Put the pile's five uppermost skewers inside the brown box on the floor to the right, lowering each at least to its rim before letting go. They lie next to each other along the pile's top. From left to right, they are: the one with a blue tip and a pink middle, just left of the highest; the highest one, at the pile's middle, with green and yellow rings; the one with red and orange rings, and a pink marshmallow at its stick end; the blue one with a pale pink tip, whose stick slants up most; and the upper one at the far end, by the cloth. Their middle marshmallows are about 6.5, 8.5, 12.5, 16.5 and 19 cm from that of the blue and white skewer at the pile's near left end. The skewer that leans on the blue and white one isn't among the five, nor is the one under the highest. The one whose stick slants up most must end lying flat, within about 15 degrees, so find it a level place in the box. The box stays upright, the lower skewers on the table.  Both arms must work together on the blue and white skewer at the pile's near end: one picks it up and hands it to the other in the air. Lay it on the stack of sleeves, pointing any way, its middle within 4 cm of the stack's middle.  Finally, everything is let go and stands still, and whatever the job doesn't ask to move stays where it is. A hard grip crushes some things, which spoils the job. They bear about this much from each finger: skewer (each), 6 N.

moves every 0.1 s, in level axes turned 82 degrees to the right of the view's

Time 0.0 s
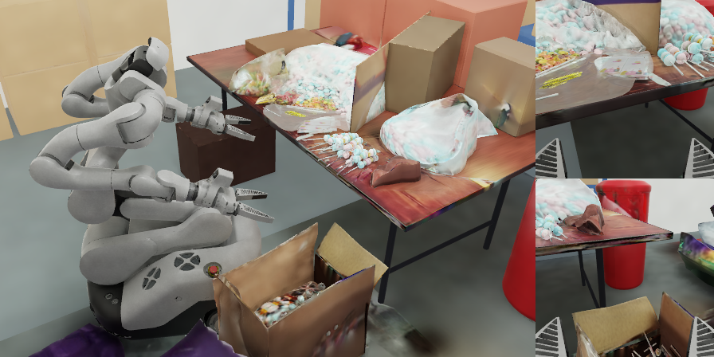C550 R569604324498536593600500502119e552556164 L440604325499536593600502500119e440552161

R495495513499494503460
R490489526498489507460
R487481535499487508460
R486479537500486508460
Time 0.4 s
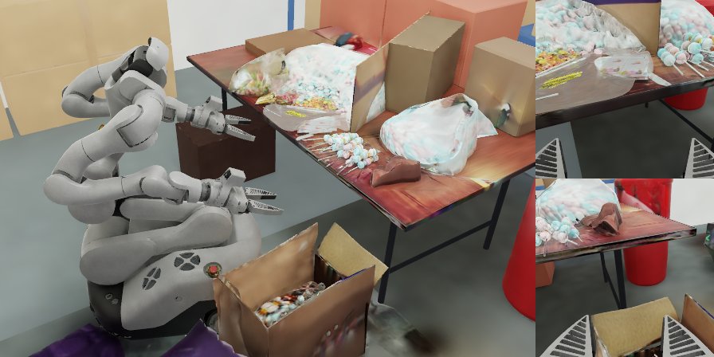C550 R566602332481539590598509516056e559574175 L440604325499536593600502500120e440552161

R485479537500486508460
R486480537500487507472
R485481536499488503489e545542575
R483482534499489500500e546529575
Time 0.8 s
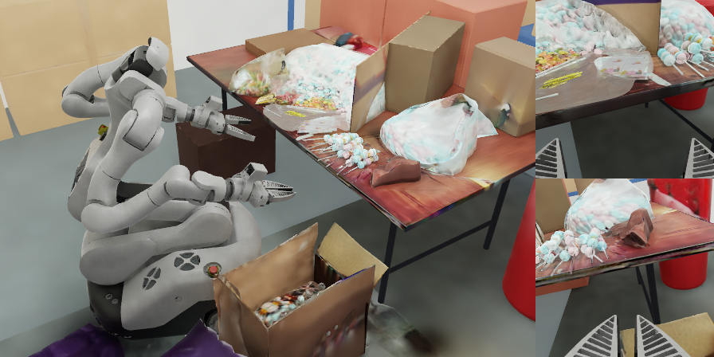C550 R559596345463539584593518533015e574594203 L440604325499536593600502500120e440552161

R482484532498491495500
R481484531498493492500
R476483529498494490500
R475483527498495488500e564480570
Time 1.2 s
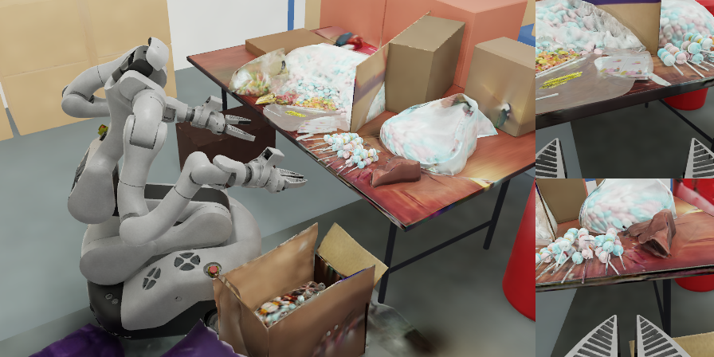C550 R550591355458545579590512541015e587598230 L440604325499536593600502500120e440552161

R477487527497496483500e570466577
R475488528496496478500e568453590
R475486530496497474500e572431600
R478484533496499471500e579398607
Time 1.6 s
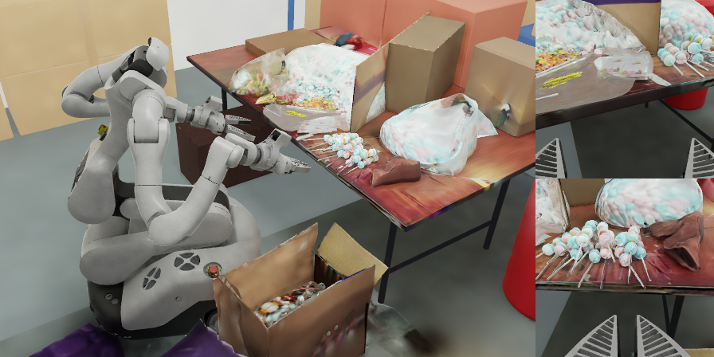C550 R534588360458554573587501549015e603588252 L440604325499536593600502500120e440552161

R486485534496502467500e589339607
R504486538497505467500e569311601
R527490535498512472500e553313574
R540491541497517468500e523267576
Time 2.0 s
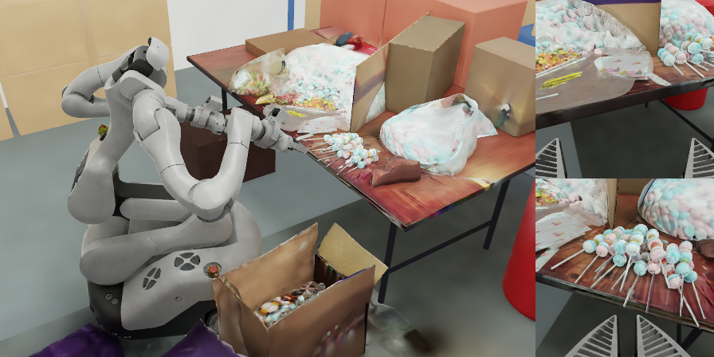C550 R512585361457561567577486562015e615563279 L440604325499536593600502500120e440552161

R547489548498521464500e486235576
R565490550499524466500e484251556
R588492554501527466500e485266535
R608492559504530467500e489283515
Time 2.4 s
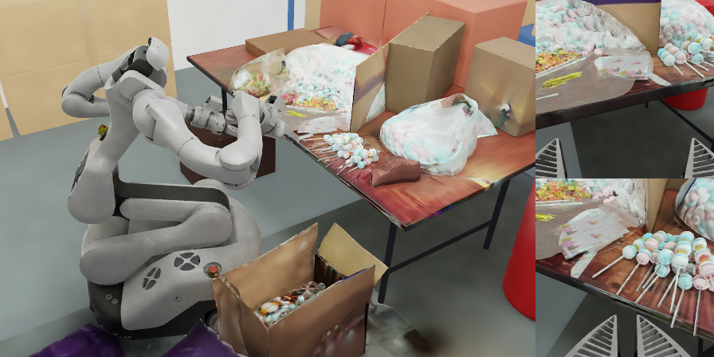C550 R496586357456567559571486569015e612539295 L440604325499536593600502500120e440552161

R620489564507531470500e491303499
R624484566509530473500e493327486
R619478566511528478500e494354477
R604471561511524484500e494383473
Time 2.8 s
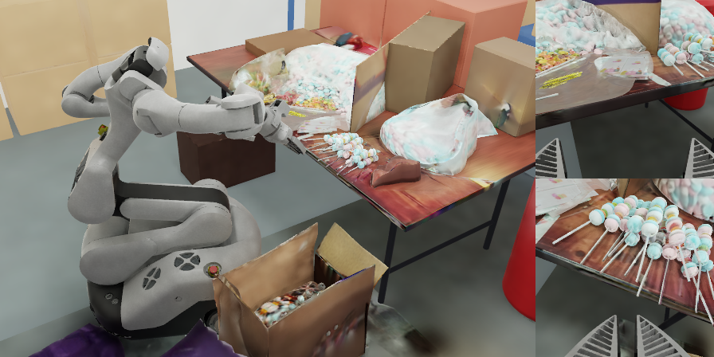C550 R508591361475574562575474561015e610510300 L440604325499536593600502500120e440552161

R574466548511518490500e493415475
R523464537508508488500e461436500
R484477524502501483500
R470486519499498479500
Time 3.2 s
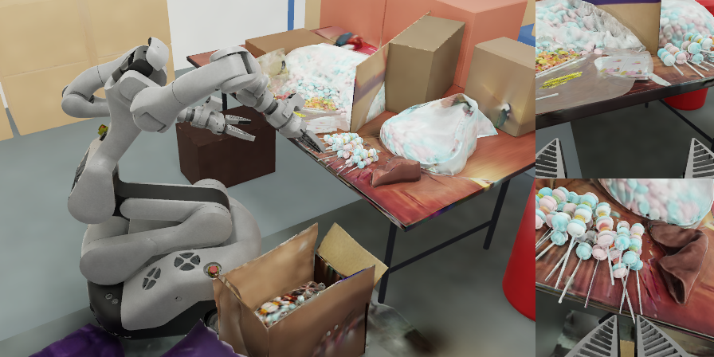C550 R521581377501572570575453547015e593482300 L440604325499536593600502500120e440552161

R471491516498499479500
R471494515498499479500e410480509
R471495515498499479500e408488501
R474494519499498480500
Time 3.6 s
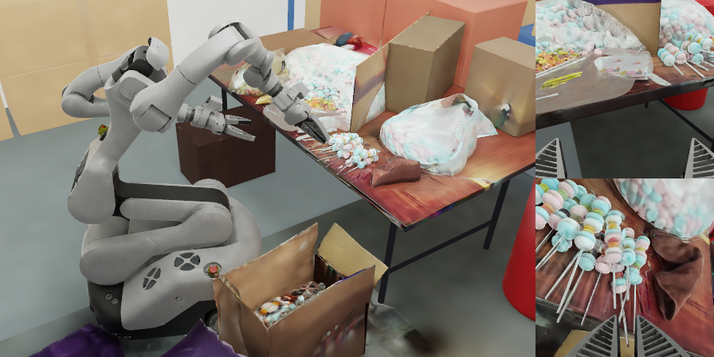C550 R511578383521571567559436549015e560477304 L440604325499536593600502500120e440552161

R479498519499499483500
R485505513498500487500e445517497
R493510509498500492500e466511496
R498509508500499497500
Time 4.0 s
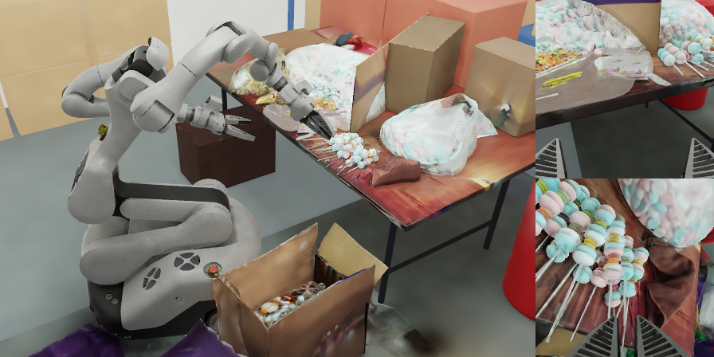C550 R506579389531568566549429550015e542482304 L440604325499536593600502500120e440552161

R502508507
R503508506
R503507506
R502506506500500499500
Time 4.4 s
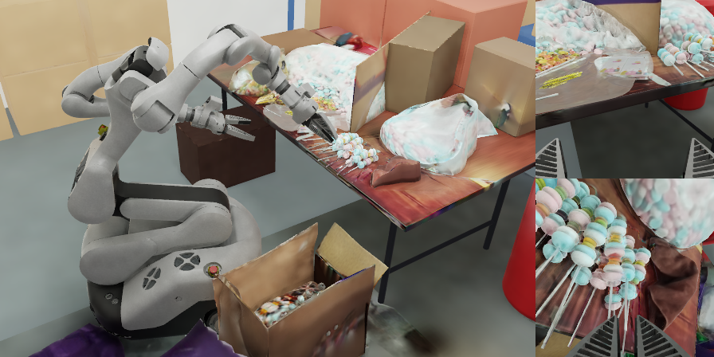C550 R507581391531568567548428550015e542484305 L440604325499536593600502500120e440552161

R502505505
R502506504
R503505505
R503504503
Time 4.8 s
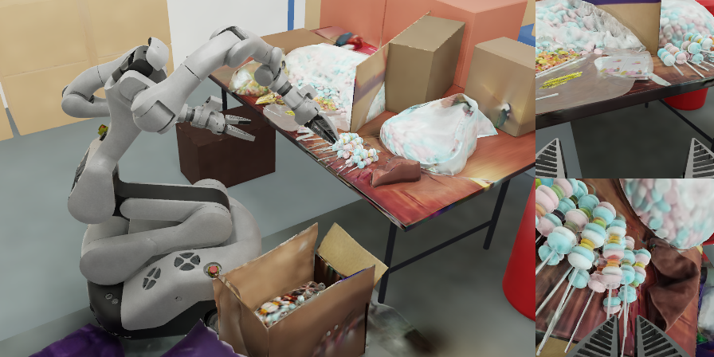C550 R507582393531567567548428550015e541485305 L440604325499536593600502500120e440552161

R502503501
R502502501
R502501501
R501501501
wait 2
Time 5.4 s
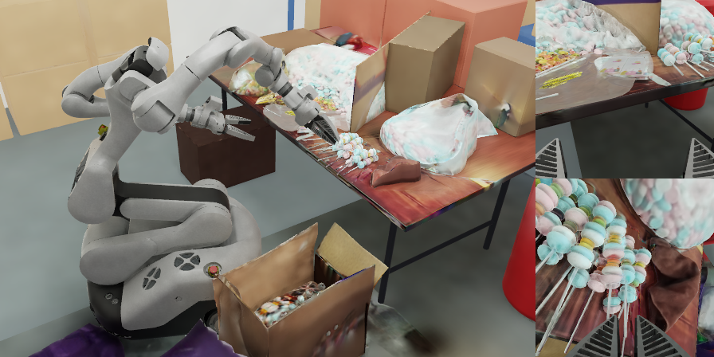C550 R507583393532567567548428550015e541486306 L440604325499536593600502500120e440552161

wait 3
R503508508
R506517515499499500500
R506518513
R505514509
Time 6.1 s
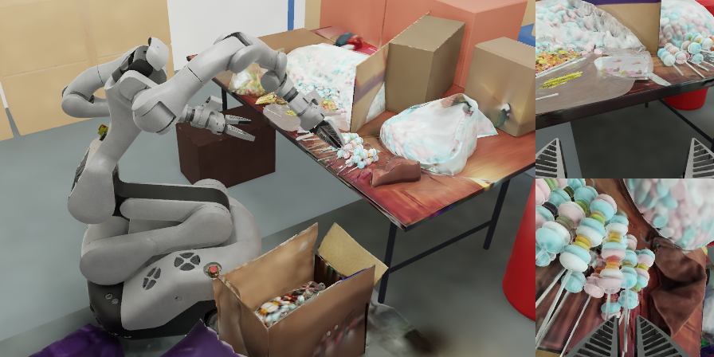C550 R509588398531568567547428551015e542490308 L440604325499536593600502500120e440552161

R504509507
R503507505
R502505503
R501503503e505507504
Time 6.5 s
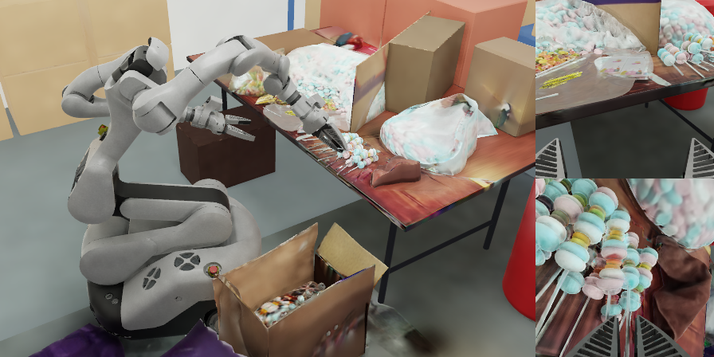C550 R510590399531568566547428551015e542492309 L440604325499536593600502500120e440552161

R500501502500500501491e504506504
R499501500500500501491
hold
R497501499
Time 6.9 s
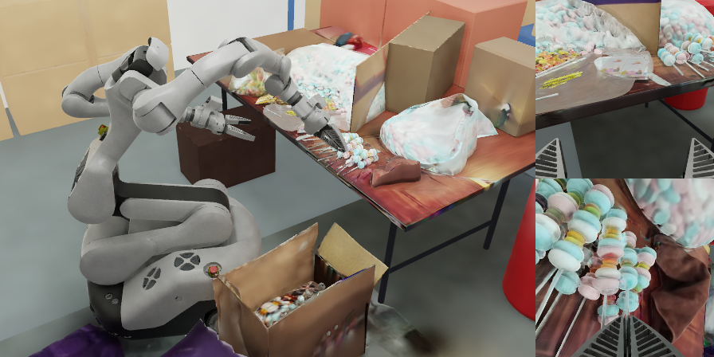C550 R511591400531568566547428551003e544493310 L440604325499536593600502500120e440552161

R497501499
R497500499
R498500499
hold
R500493499
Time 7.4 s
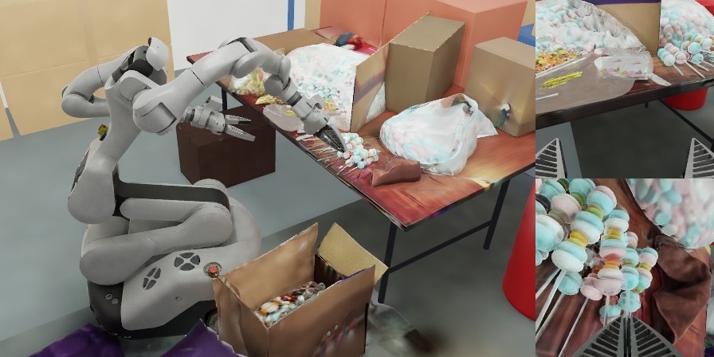C550 R511591400531568567547428551003e544493310 L440604325499536593600502500120e440552161

R500486498
R502474496
R503467494
R504463494
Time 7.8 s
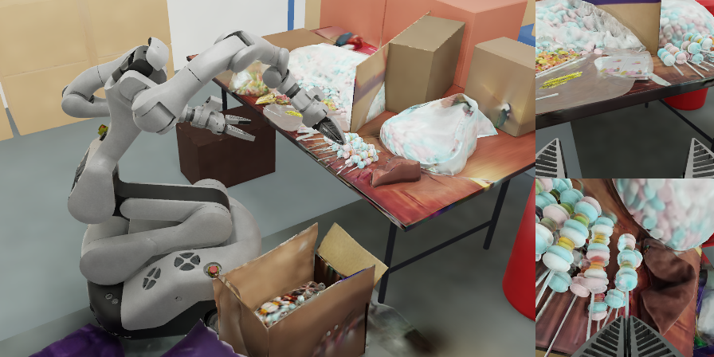C550 R511581399531568567547428551003e545488308 L440604325499536593600502500120e440552161

R504463494
R503477496
R502490498
R501499498
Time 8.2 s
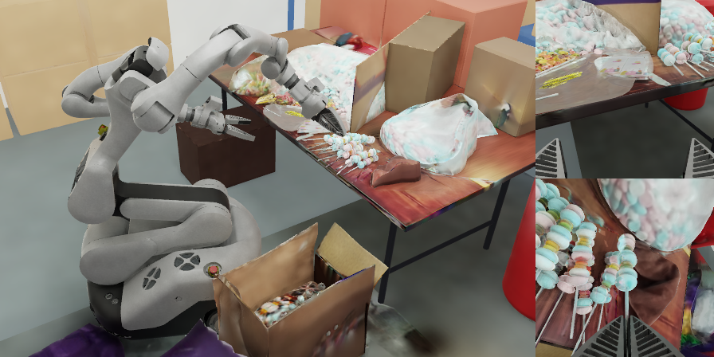C550 R512574398531568567547428551003e546483306 L440604325499536593600502500120e440552161

R500499498
R500499498
hold
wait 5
R512501491498503504500
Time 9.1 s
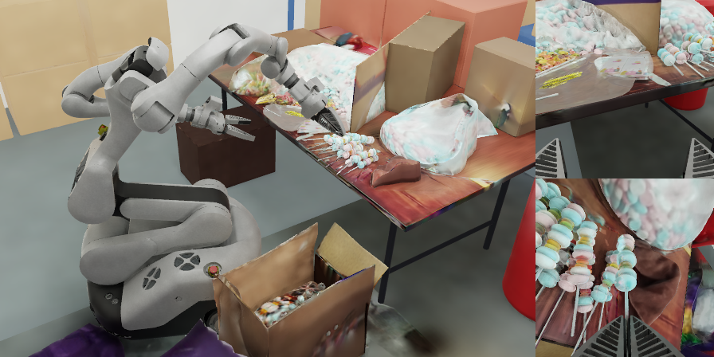C550 R512574396531569566548429551003e548482305 L440604325499536593600502500120e440552161

R524502482497506509500
R531499480498507511500
R532498481499507511500e541470484
R533499481499507511500e540472481
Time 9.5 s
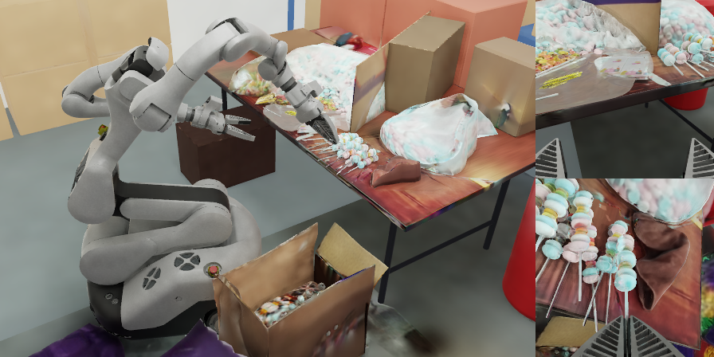C550 R523575388526575561562439549003e562473302 L440604325499536593600502500120e440552161

R531498480499507511500
R532499479498507512500
R532500479497507512500
R532500479498507512500
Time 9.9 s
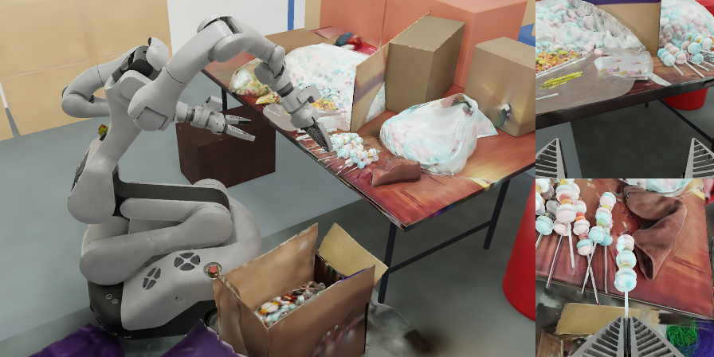C550 R534575379519581556575452545003e579467295 L440604325499536593600502500120e440552161

R531501479498507511500e545493476
R531503479498507511500e544497475
R530503481498506511500
R529507482497506511500
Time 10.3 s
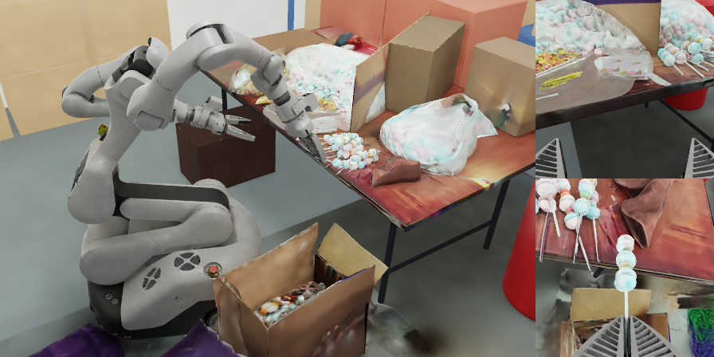C550 R545577371512585552584463540003e595466286 L440604325499536593600502500120e440552161

R528509482497506511500
R528514484497505510500
R526517485497504510500
R524523487496503509500
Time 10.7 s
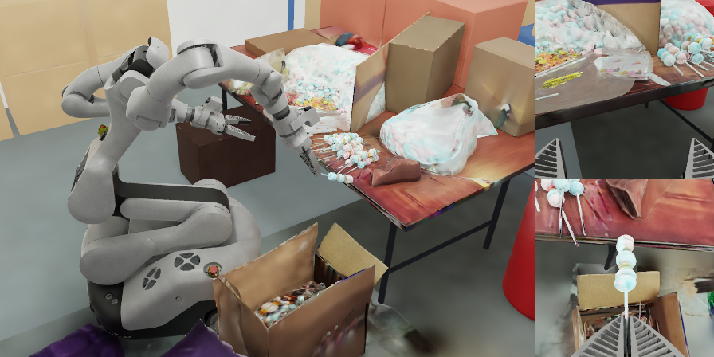C550 R558584364503589546591479535003e612474277 L440604325499536593600502500120e440552161

R521526488495503508500e532533488
R519531491495502506500e526536495
R518536493494501505500
R515540495494500503500
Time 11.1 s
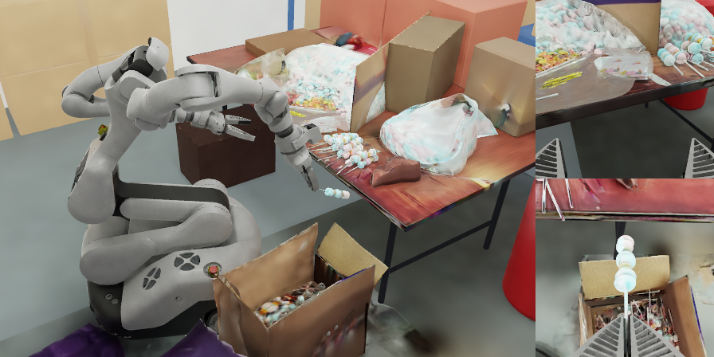C550 R564594362496591541593489535003e621485275 L440604325499536593600502500120e440552161

R514540498494500502500
R511542499494499501500e507531511
R511542500495498500500e505532513
R509544499494498501500
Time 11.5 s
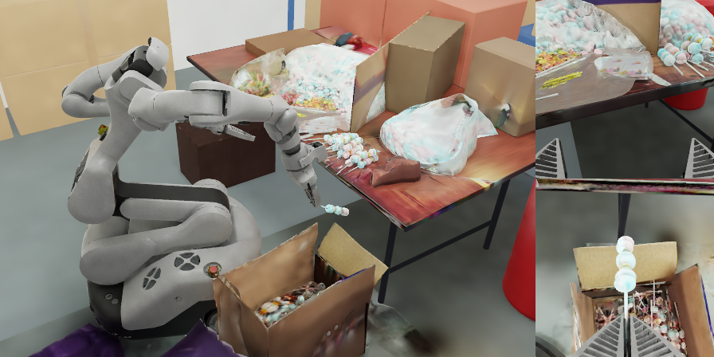C550 R568608363494594535593493537003e622495279 L440604325499536593600502500120e440552161

R507543500494498500500
R507542501495498500500
R507542500495498500500e497522515
R507541499495498501500
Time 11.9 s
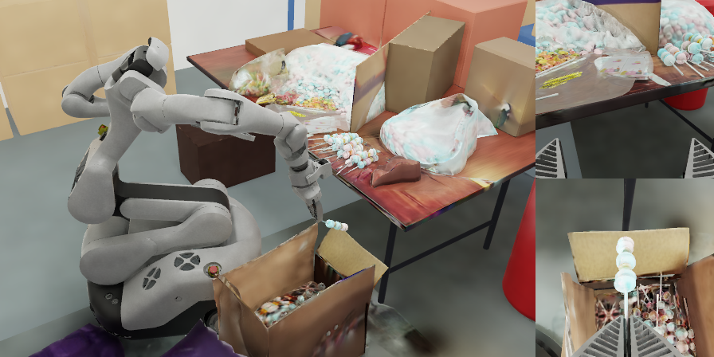C550 R570623365492595529591496540003e621501285 L440604325499536593600502500120e440552161

R509543494495498502500
R509542492495499503500
R509541491496500504500
R511541488496501505500e507527496
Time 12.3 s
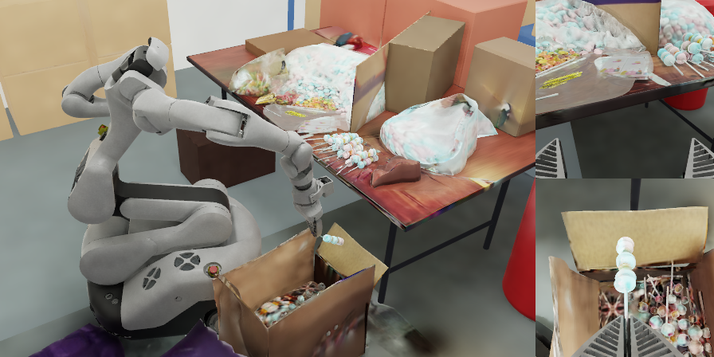C550 R572637363486596523591503542003e621509286 L440604325499536593600502500120e440552161

R511541485496501506500e509529492
R510539482496502508500
R510537480496503509500
R512536477497504509500
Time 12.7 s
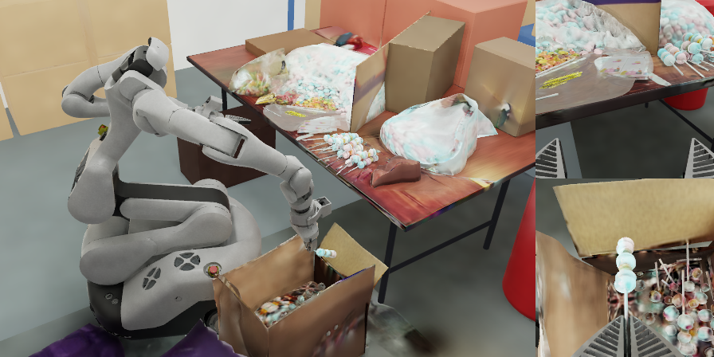C550 R575650357475595520591515539003e625518282 L440604325499536593600502500120e440552161

R513535475497504509500
R512533473497504510500
R513532473497504510500
R512530473498504510500
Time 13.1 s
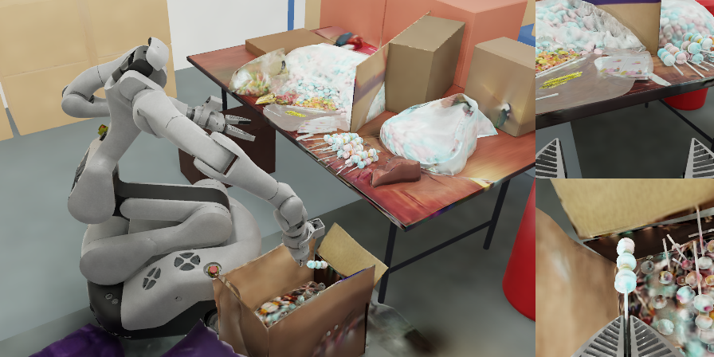C550 R578661349463591518589530534003e628526276 L440604325499536593600502500120e440552161

R511527476498503508500e506520483
R510523479498503506500
R506515487499502503500
R505513489499501502500
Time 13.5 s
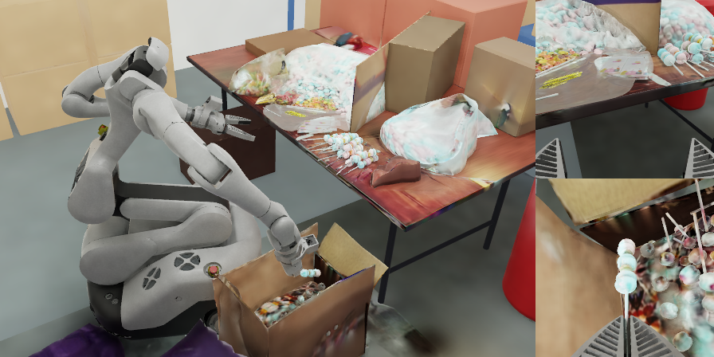C550 R581667343456588518588537530003e630531271 L440604325499536593600502500119e440552161

R504512490499501503500
R505512489499501503500
R504510491
R503508492499500502500
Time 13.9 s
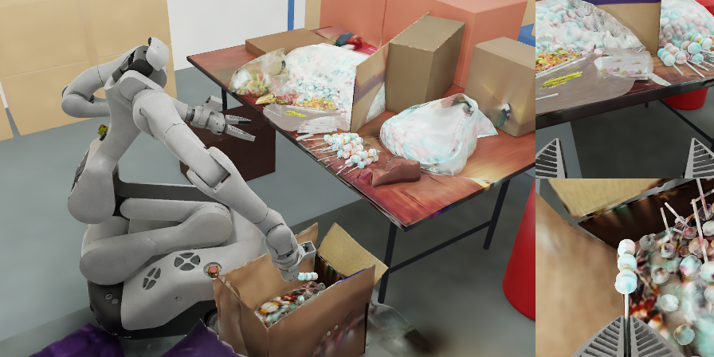C550 R582670341453586518586541529003e630533270 L440604325499536593600502500119e440552161

R503507493
R503508494500500501500
R502507494500500502500
R502507493
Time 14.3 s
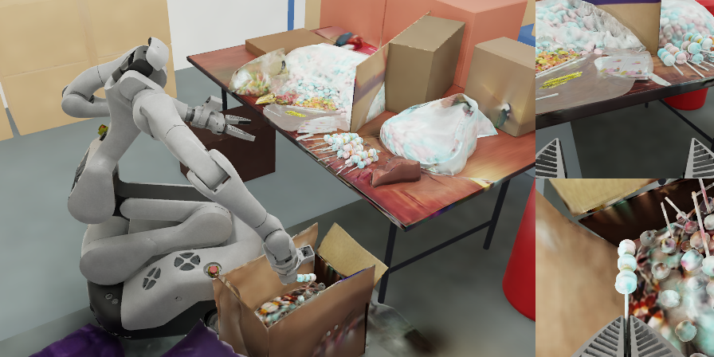C550 R582672339451585518585544528003e630534270 L440604325499536593600502500119e440552161

R503506494
R501504496
R501503497
R501503497
R501503497
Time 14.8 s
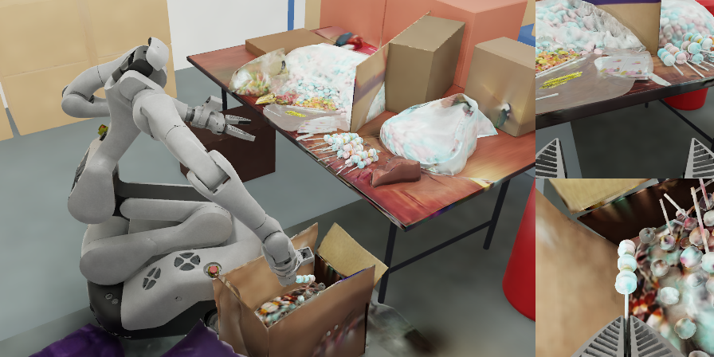C550 R583673339450585518585544528003e630535270 L440604325499536593600502500119e440552161

R501502497
R501501498
hold
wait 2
R500510495499503503500
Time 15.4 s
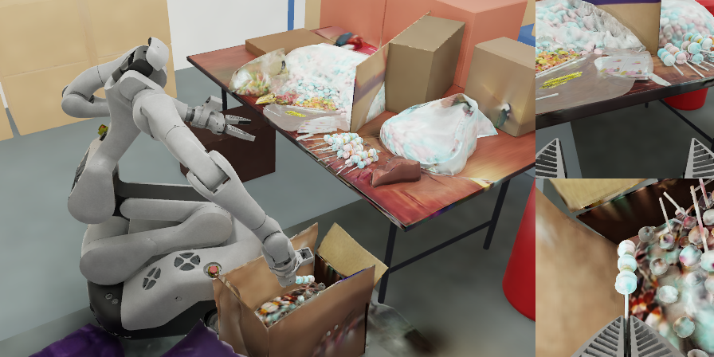C550 R583674338450585518585544528003e630535270 L440604325499536593600502500119e440552161

R500518491499504506500
R502521489498505506500
R502514492498503503500
R500511495499502503500
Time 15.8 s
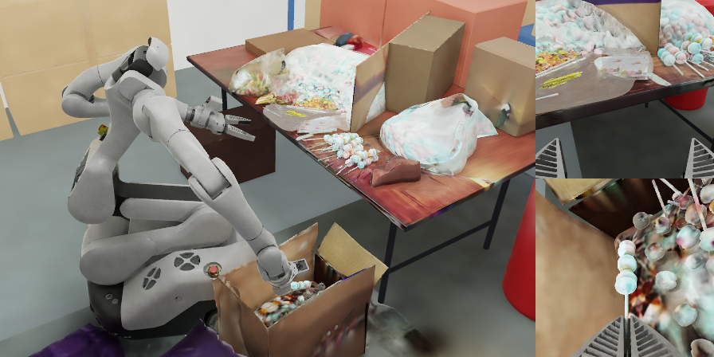C550 R583680335446582519583550523003e629540270 L440604325499536593600502500119e440552161

R499509498500503503500
R501510495499503503500
R500508496499502503500
R500507498
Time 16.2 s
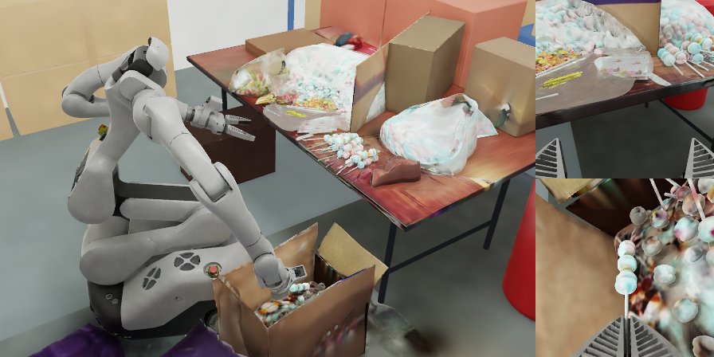C550 R583683333443580520582553521003e628543270 L440604325499536593600502500119e440552161

R500506498500502502500
R499504500
R500505499499502502500
R499504500
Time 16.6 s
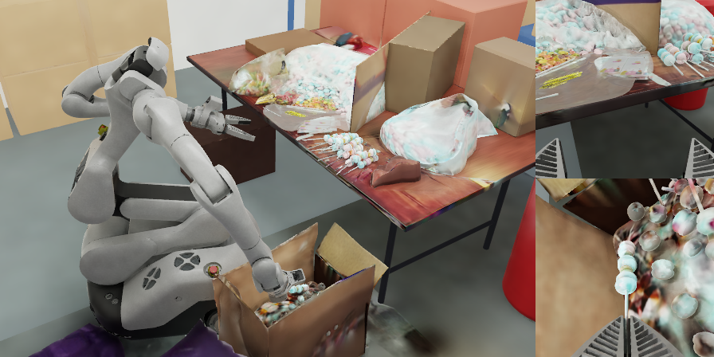C550 R583685332442579521581555519003e627545270 L440604325499536593600502500119e440552161

R500503500500501501514
R500501501500501501514
R500499502500501500509
R499499502
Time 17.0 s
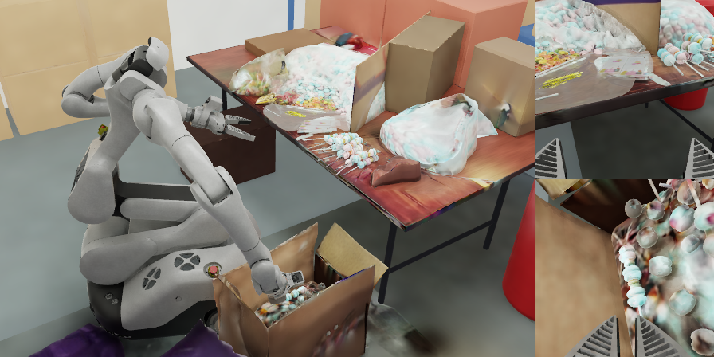C550 R584686332441578521581556519016e627546270 L440604325499536593600502500119e440552161

R499499502
R500499502
R500499502
R500499502
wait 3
R502484505501500492500
R503468510501500484500
